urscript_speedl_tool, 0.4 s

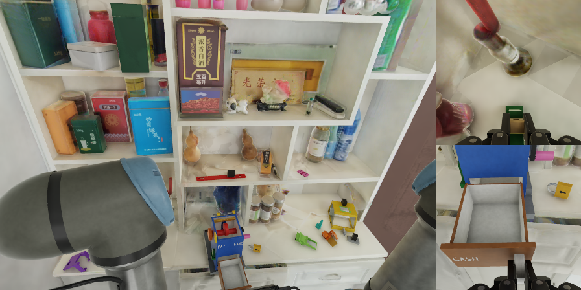R 118 760 389, -16 62 76, 98 1 20, 11. L -260 734 719, 10 87 49, 58 35 -74, 16. Camera 817, 2 50 87, 100 -3 0

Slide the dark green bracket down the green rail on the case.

speedl(in_tool([0.010, 0.000, 0.013, 0.00, 0.00, 0.00]), a=5) # right
rq_move(255) # right
speedl(in_tool([0.000, 0.000, 0.000, 0.00, 0.00, 0.00]), a=5) # left
rq_move(255) # left
